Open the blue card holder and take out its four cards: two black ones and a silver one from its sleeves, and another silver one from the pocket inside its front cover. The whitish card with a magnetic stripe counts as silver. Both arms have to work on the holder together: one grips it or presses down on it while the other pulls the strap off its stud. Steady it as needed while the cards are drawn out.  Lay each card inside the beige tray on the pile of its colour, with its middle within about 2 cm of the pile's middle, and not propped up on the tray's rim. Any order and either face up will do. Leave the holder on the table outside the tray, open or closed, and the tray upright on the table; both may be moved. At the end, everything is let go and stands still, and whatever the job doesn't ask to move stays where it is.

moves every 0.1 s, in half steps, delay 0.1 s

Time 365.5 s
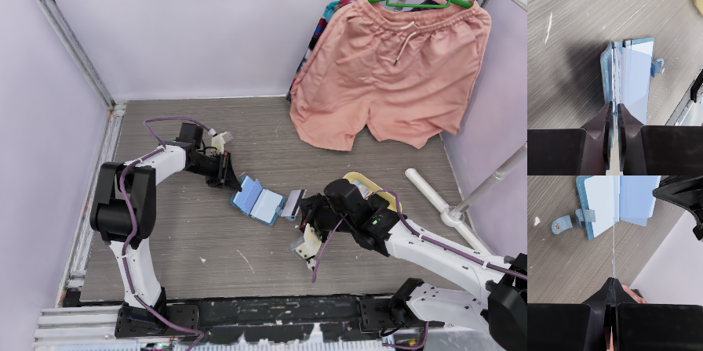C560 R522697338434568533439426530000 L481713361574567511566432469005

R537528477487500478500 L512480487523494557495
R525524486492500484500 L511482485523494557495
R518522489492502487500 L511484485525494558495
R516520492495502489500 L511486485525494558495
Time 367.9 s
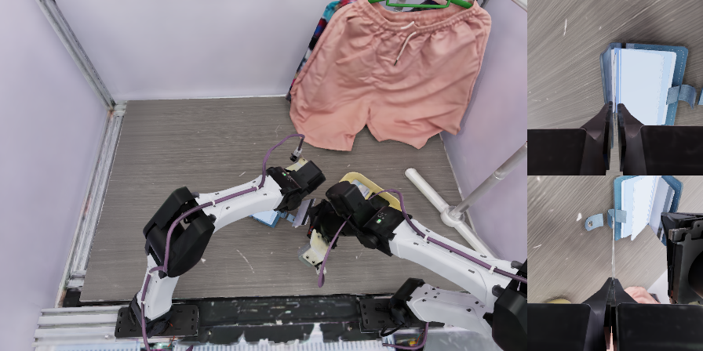C560 R527701335442577528431436534000 L499709352482579558579547461005

L486500502503496510495
L487500501501498508495
L487500501500500507495
L487500501500500507495
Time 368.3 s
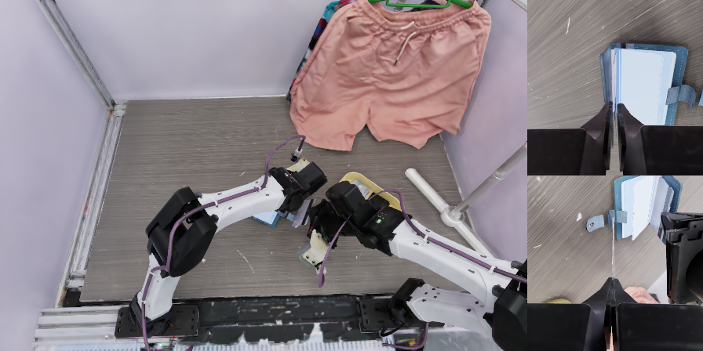C560 R527701335442577528431436534000 L499709352480578559579548463005

L490500500
L492500501
hold
hold
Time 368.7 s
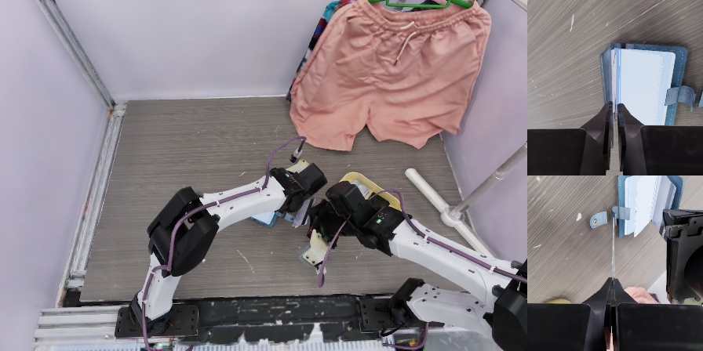C560 R527701335442577528431436534000 L498709352477577559578551464005

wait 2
L492496504492502484495
L484494508485502469495
L479494512478500456495
L475494514475500447495
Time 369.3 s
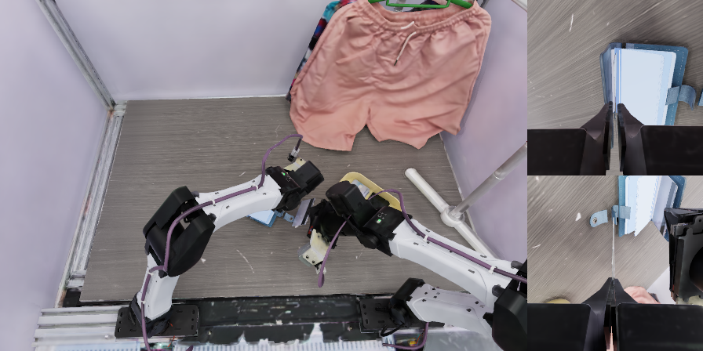C560 R527701335442577528431436534000 L496709353480580557580546463005

L485496511473504443495
L498496506475508439495
L502500507475508439495
L502502507475508439495
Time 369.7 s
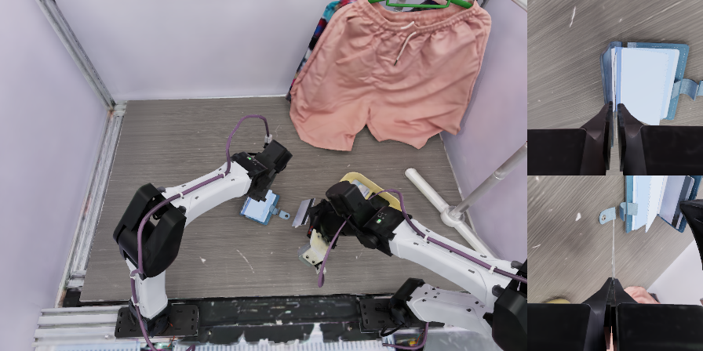C560 R527701335442577528431436534000 L489708356498589546590522462005

L504502505475508439495
L504502505476510438495
R477504511 L505502506478510439495
R452506522 L505504506478510439495
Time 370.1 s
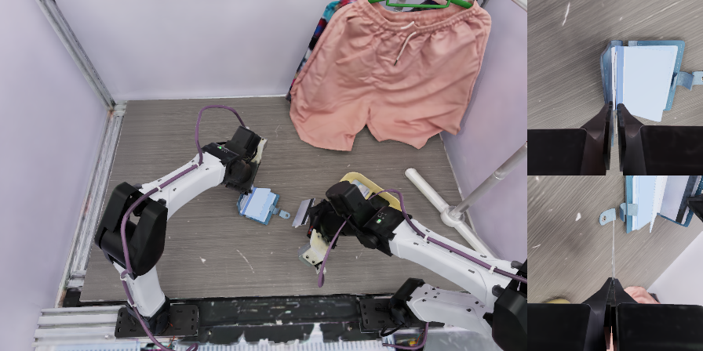C560 R527701335442577528431436534000 L485709357521592534592493462005

R431508534 L507506508479508440495
R424506536 L507508508481510439495
R424500539503504502500 L507510508481510439495
R426500540504506501500 L508512509481510439495
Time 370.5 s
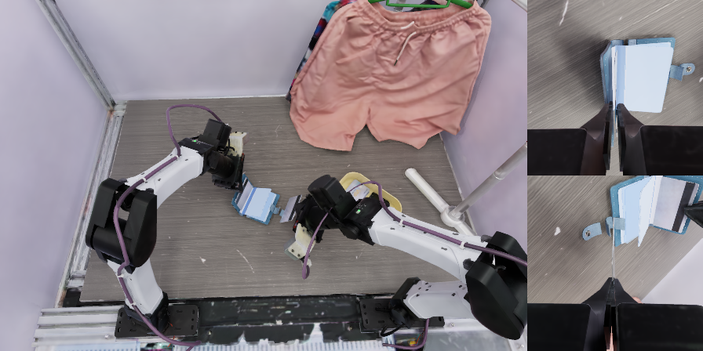C560 R519703339442578525430437534000 L481710359541588524589469466005

R436502537504506501500 L510514507482510440495
R445506531504506501500 L511516508484510441495
R455510527502506501500 L512518507484510441495
R459510522502506501500 L514518508486510445495
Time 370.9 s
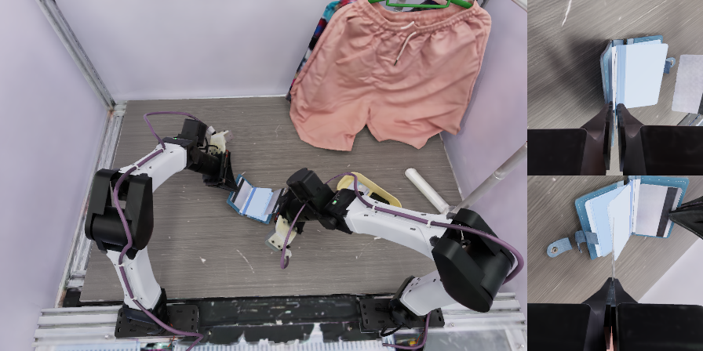C560 R507704345442577526430436533000 L477712361565575513575440475005

R468506516502506501500 L519512504492510457495
R472504512 L520510507496510462495
R476502509 L521510505498510469495
R477502511 L520510507500508470495
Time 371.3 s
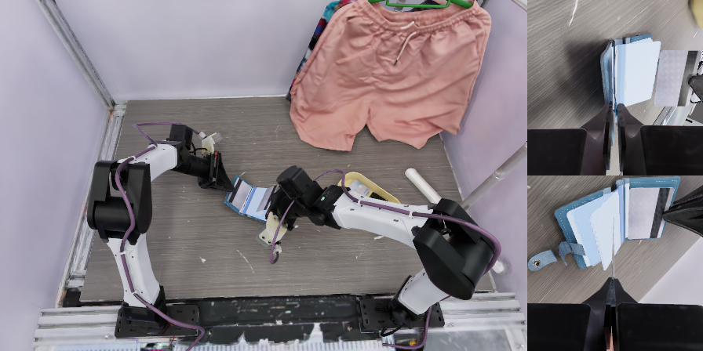C560 R502706348442577527431436533000 L475715362579561508562423482005

R479504509 L521510505500508473495
R486506505 L524506505503510480495
R492504501 L522508507502510477495
L520510507500508473495
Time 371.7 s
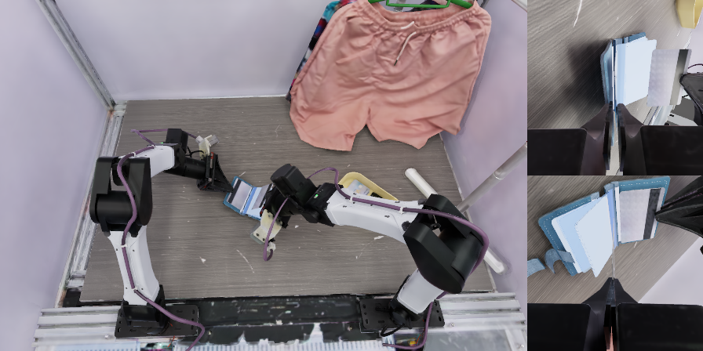C560 R499706349442577527431436533000 L475716362585552506553416486005

L516514509498506469495
L514510508500506473495
L517504507504508481495
L518500506507508490495
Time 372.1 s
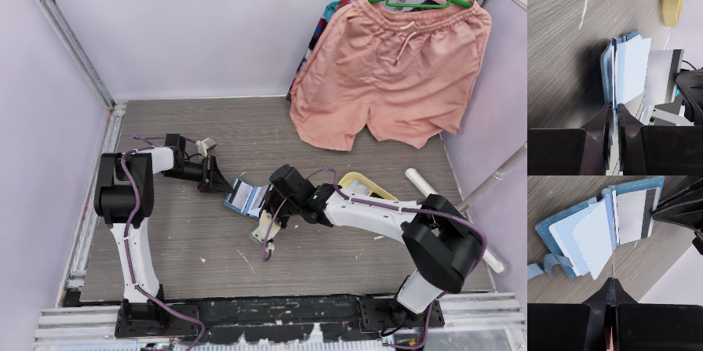C560 R499706349442577528431436534000 L474718362591541504541409492005

L521498505511508495495
L518498506510506497495
L518500506510506497495
L518500506510506497495
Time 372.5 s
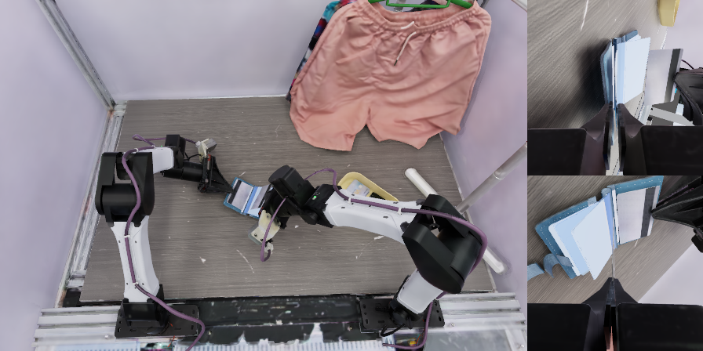C560 R499706349443577529431436535000 L474718362592540503540409492005

L516498505510506497495
L512498504507504498495
L505496504
L500496503
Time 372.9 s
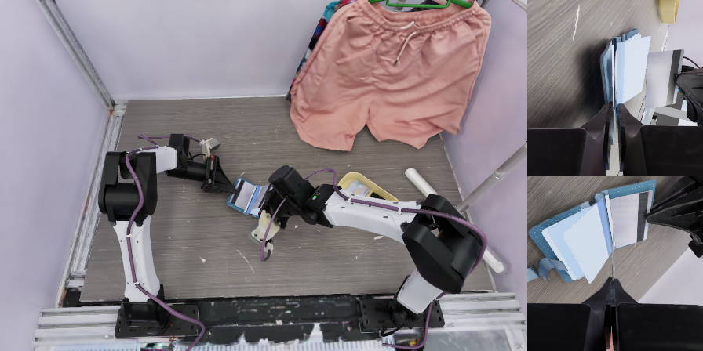C560 R499706349443577529432436535000 L477719363592539502539409487005

L498496503
L498496503
L498496503
L499496502
L497496500
L497496500
L499496502
L499496502
L499496502
R502506501504494508500 L499496502
R503512502508490516500 L499496502
R508518503509486524500 L499496502
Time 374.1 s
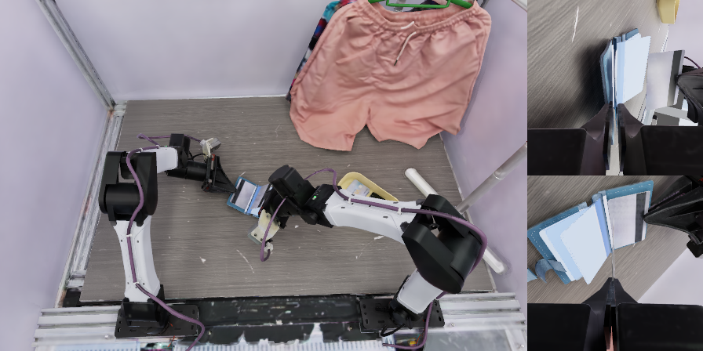C560 R498706350441575529432434534000 L477719363592539502538409487005

R512522501512484528500
R507510508515482533500
R497498508518480536500
R489496505518482533500
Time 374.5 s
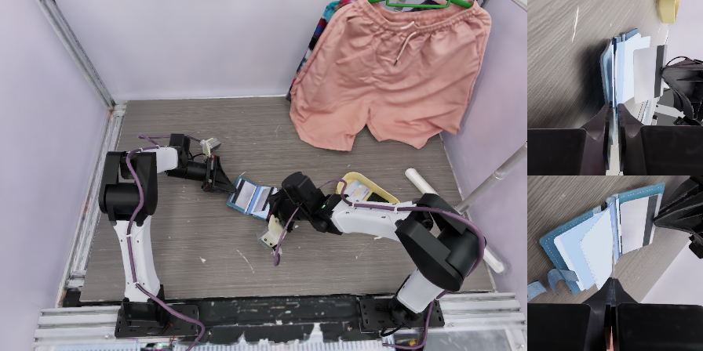C560 R501712350433568528438427529000 L477719363592539502538409487005

R486500502514486528500
R487506501511490523500
R491508498509492519500
R496510499509496519500
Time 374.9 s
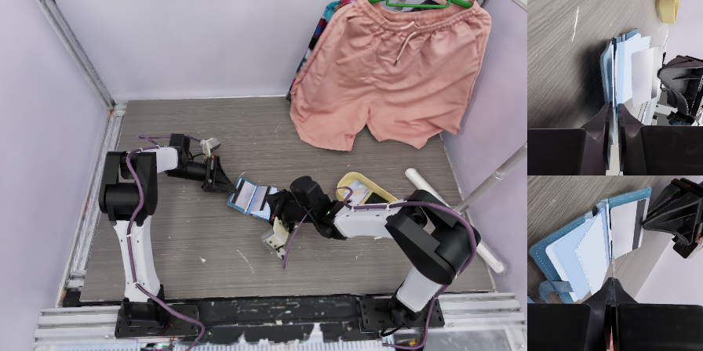C560 R499713350424558529446418521000 L477719363592539502538409487005

R498512499508496516500
R501510498505498514500
R503504500503498510500
R506498499501498508500
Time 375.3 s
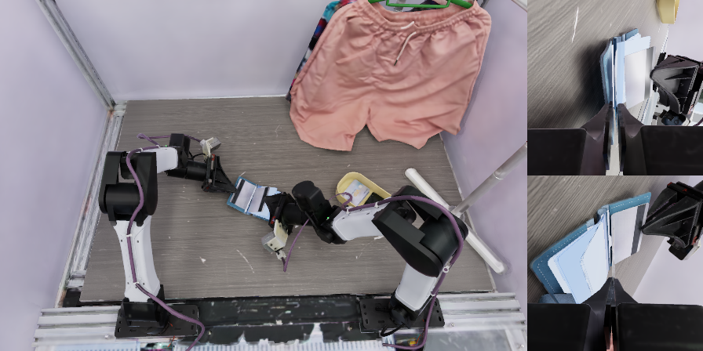C560 R497715351420552530451415517000 L477719363592539502538409487005

R507500498
R511506495
R513510492
R510510493
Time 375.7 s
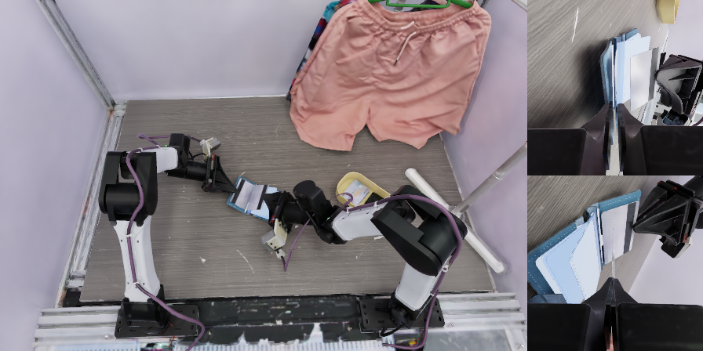C560 R497714351418549530453413515000 L477719363592539502538409487005

R506506495
hold
hold
hold
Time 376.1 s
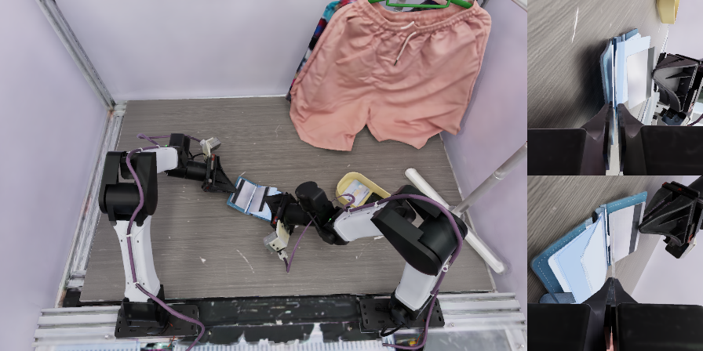C560 R498715351418550529453413517000 L477719363592539502538409487005

hold
R499504502
R498508503
R495512506
R494516508
R495510506
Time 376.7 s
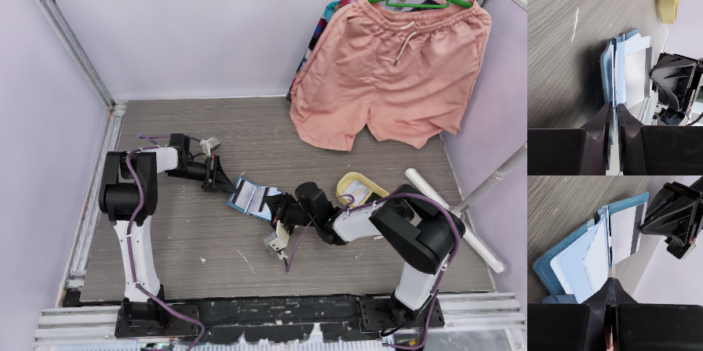C560 R498715351418550529453413517000 L477719363592539502538409487005

R494500508
R492492507
R492492507
R492494507
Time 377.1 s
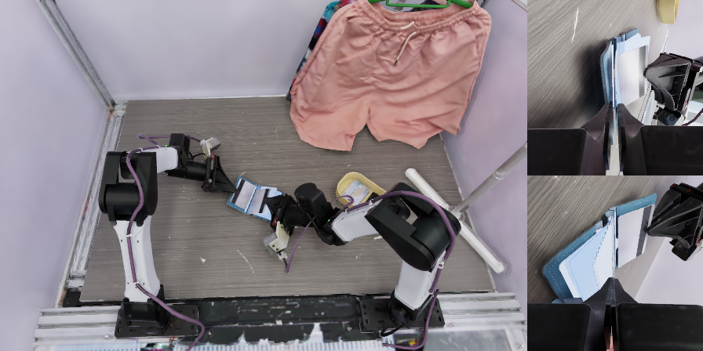C560 R498718351419551528453414518000 L477719363592539502538409487005

R494494505
R494494505
R495494506
R495494506
R496494505
R498498503
hold
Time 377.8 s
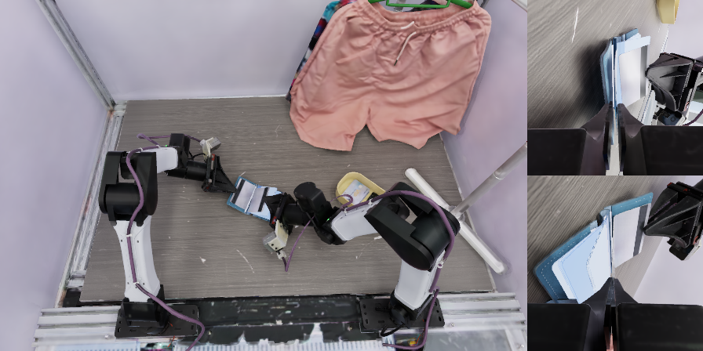C560 R497717351418550529453413517000 L477719363592539502538409487005

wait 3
R501502498
R501502496
R502504494
R503506492
R505510494
R505512494
R505516494
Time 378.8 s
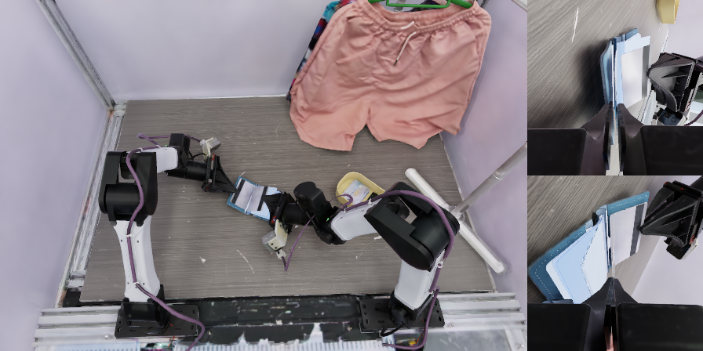C560 R497716352418549529454413516000 L477719363592539502538409487005

R506518492
R506514492
R506512492
R506510492
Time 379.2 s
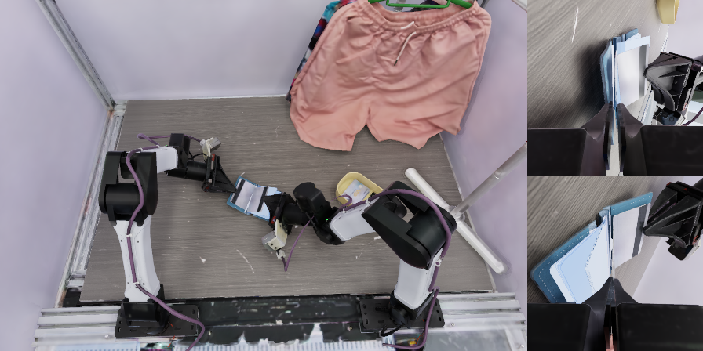C560 R497717352418549529454413516000 L477719363592539502538409487005

R506510492
R506512492
R506512492
R506512492
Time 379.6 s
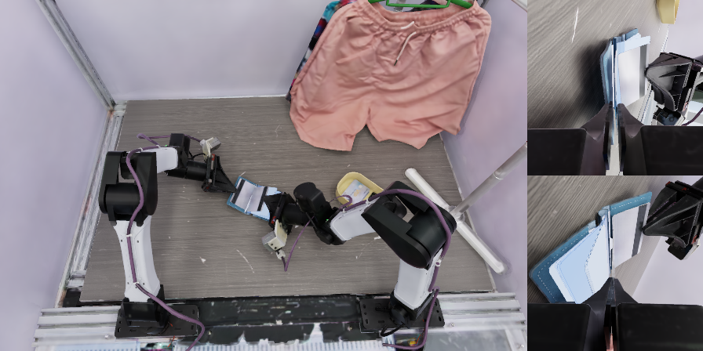C560 R497717352418549530454413516000 L477719363592539502538409487005

R503508492
R502504497
R502504497
R501504498
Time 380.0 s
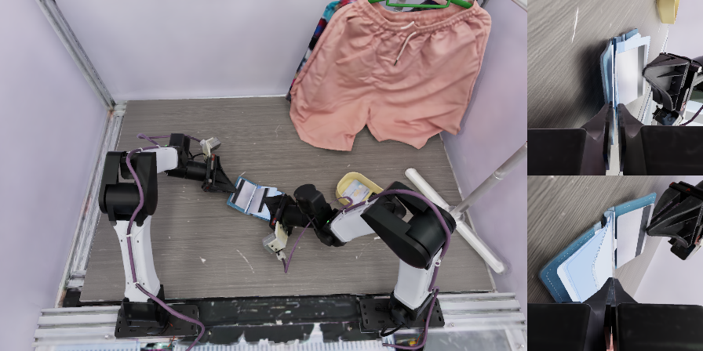C560 R497718351418549530454413517000 L477719363592539502538409487005

R501504498
R501504498
R501504498
R501504498
R501504498
R501504498
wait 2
R498502499
hold
R496502499
R494502501
R492502501
R490500503
R488500503
R488498503
R486498505
R485496504
R486496505
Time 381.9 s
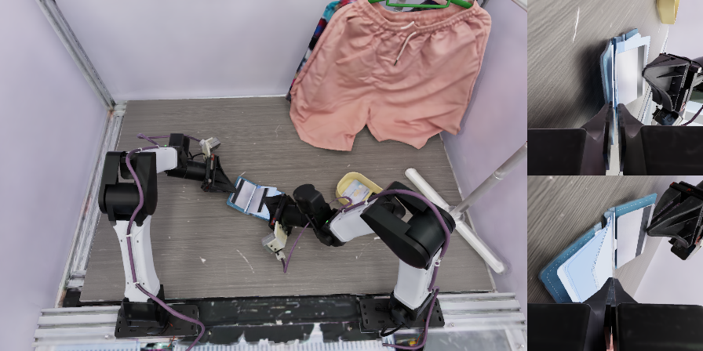C560 R497718351418549530453413517000 L477719363592539502538409487005

R488496503
R488498503
R488496503
R488496503
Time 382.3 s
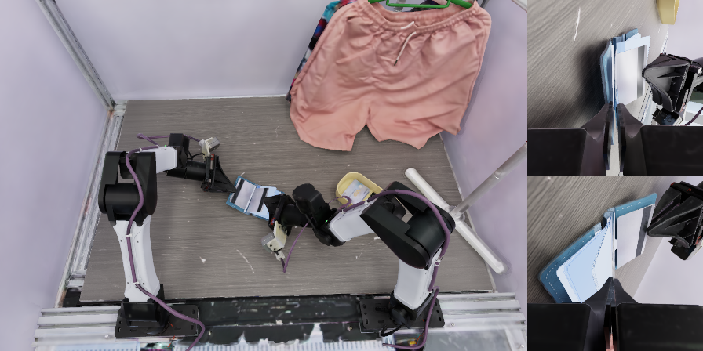C560 R497718351419550530453413517000 L476719363592539502539409487005

R490496503
R493496502
R496496502
R498498503
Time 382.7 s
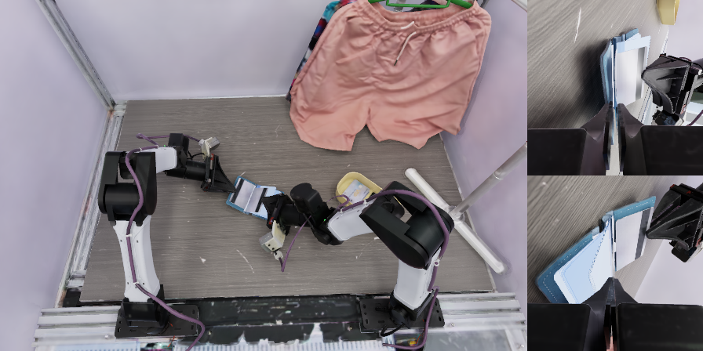C560 R496718351419550529453414517000 L476719363592539502539409487005

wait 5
R500496503
hold
hold
R499496502
R498494503
R495492504
R495492504
R495492504
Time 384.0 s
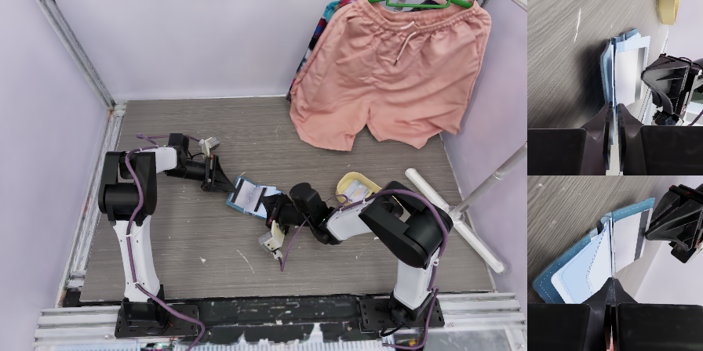C560 R495718352419550529453413517000 L476719363592539502539409487005

R495490504
R495490504
R495490504
R495490504
R495490504
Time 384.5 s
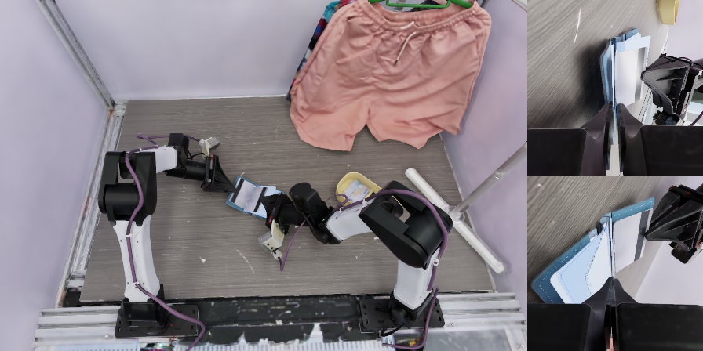C560 R495718352419550529453414518000 L476719363592539502539409486005

R495490504
R495490504
R495490504
R495490504
R495490504
R495490504
R495490504
R495490504
R495490504
R492488504
R489488505
R488486506
R485486507
R485486507
R488486506
R488486506
R488486506
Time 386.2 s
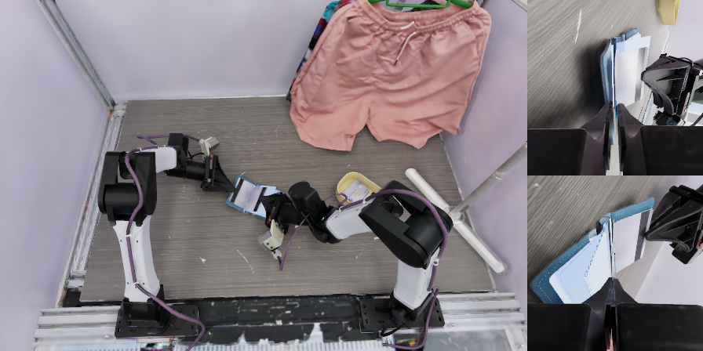C560 R495718352419551529452414518000 L476719363592539503539409486005

R488486506
R488486506
R489486505
R489486505
R489486505
R489486505
R489486505
R489486505
R489486505
R489486505 L501500498500500500507
R489486505
R488486503
R489486505
R489486505
R489486505
R489486505
R489486505
R489486505
R489486505
R489486505
R489486505
R489486505
R489486505
R489486505
R489486505
R489486505
R489486505
R486486505
R485486507
R482486507
R482486507
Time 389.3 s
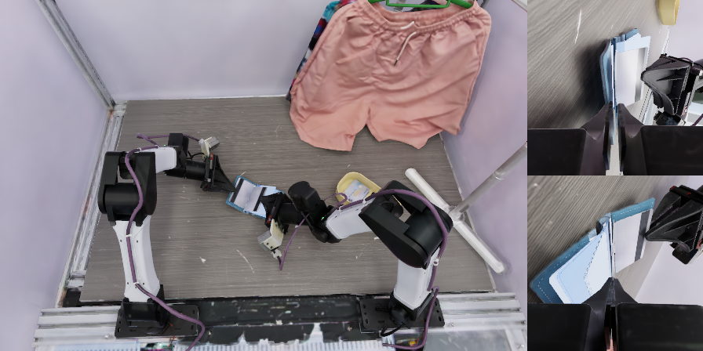C560 R495718352419551529452414518000 L476719364592539503539409486005

R480484507 L502502497
R480484507 L502502494
R480484507 L502502494
R481486506 L502502494
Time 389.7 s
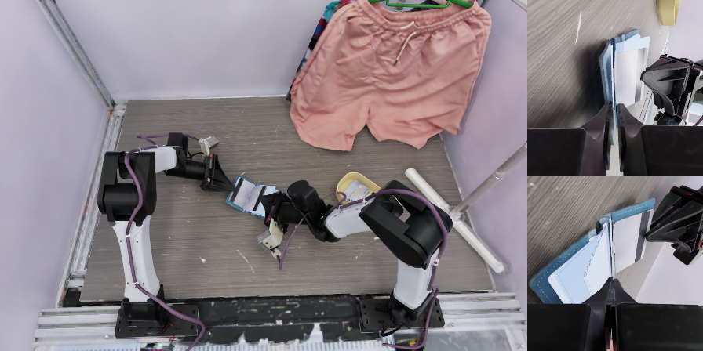C560 R494718352419552528452414519000 L476718364592539503539409485006

R481486506 L503502492
R481486506 L503502492
R481486506 L503502492
R482486504 L503502492
R482486504 L503502492
R482484504 L503502492
R482486504 L503502492
R482486504 L503502492
R482486504 L503502492
R482484504 L503502492
R484486505 L505502494
R484484505 L505502494
R485482504505502504500 L503502492
R485480504505502504500 L503502492
R488478503505502506500 L503502492
R488476503505502506500 L503502492
R490474503505500506500 L503504492
R489474502505500506500 L505502494
R489474502505500506500 L503502492
R489474502505500506500 L503502492
R489474502505500506500 L503504492
R489474502505500506500 L503502492
R489474502505500506500 L505502494
R489474502505500506500 L505502494
R489474502505500506500 L504502495
R489474502505500506500 L503502492
R489474502505500506500 L503504492
R489474502505500506500 L504504495
R489474502505500506500 L504502495
R489474502505500506500 L504502495
R490472503505500506500 L504504495
R492470501505500506500 L504504495
R492468501505500506500 L504502495
R492466501505500506500 L504502495
R492466501505500506500 L504504495
R492466501505500506500 L504504495
R492466501505500506500 L504504495
R492466501505500506500 L504504495
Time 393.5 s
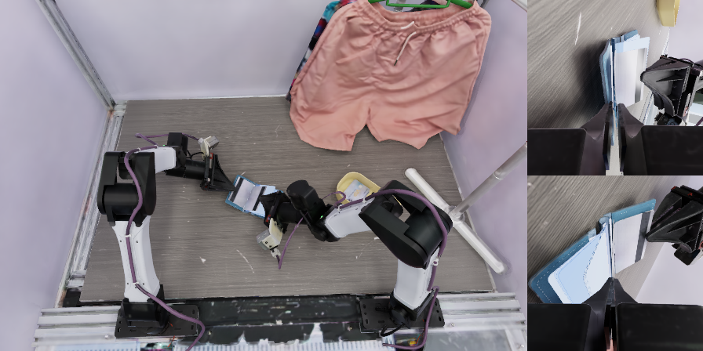C560 R494718353419552529452414519000 L476718364592539504539409485006

R492468501505500506500 L502502494
R490468503507500508500 L501502496
R489470505507500508500
R488470506508500509500
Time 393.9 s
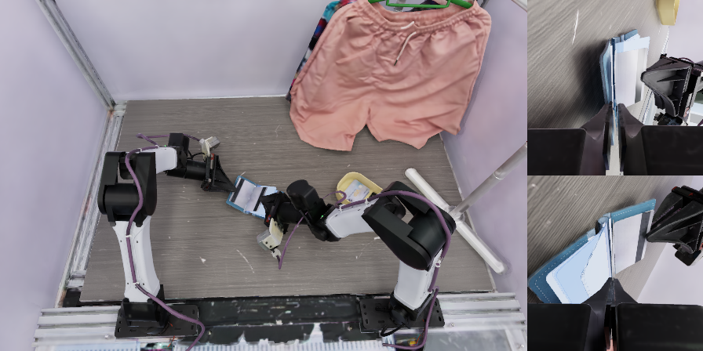C560 R495718352420553528451415520000 L477718363592539503539409486006

R488472506508500509500
R490472507508500509500
R490472507508498509500
R490474507508498509500
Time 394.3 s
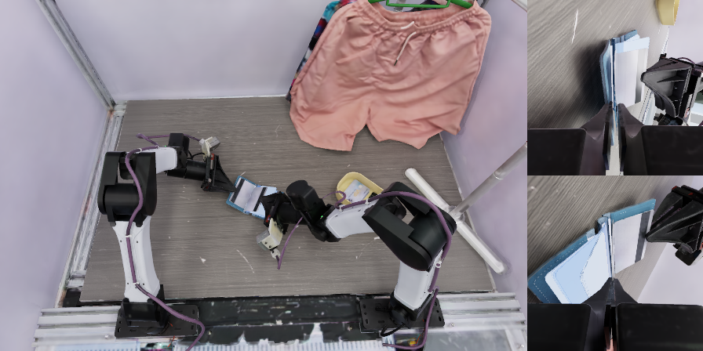C560 R495718352420553528451415521000 L477718363592539503539409486006

R490474507508498509500
R490474507508498509500
R490476507508498509500
R491476506508498509500
R491476506508498506500
R491478506508498506500 L497504500
